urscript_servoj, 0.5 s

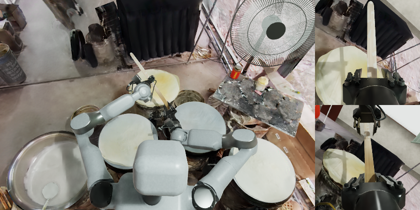R joints -150 -46 93 116 69 -13 57, 618 -56 919, 95 25 -21, 33 -75 57, 26. L joints 148 62 -124 -81 -142 -12 -60, 765 66 996, 83 -6 -56, 33 -75 57, 54. Camera -127 -36 2014, 55 3 -83, 4 -100 -1
servoj([-2.6136, -0.8005, 1.6258, 2.0200, 1.2105, -0.2336, 0.9914]) # right
rq_move(179) # right
servoj([2.5857, 1.0866, -2.1648, -1.4189, -2.4826, -0.2028, -1.0408]) # left
rq_move(97) # left

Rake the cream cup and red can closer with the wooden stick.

servoj([-2.6125, -0.8005, 1.6266, 2.0200, 1.2105, -0.2336, 0.9906]) # right
rq_move(255) # right
servoj([2.5416, 0.9607, -2.1815, -1.6124, -2.4787, -0.1612, -1.0577]) # left
rq_move(58) # left
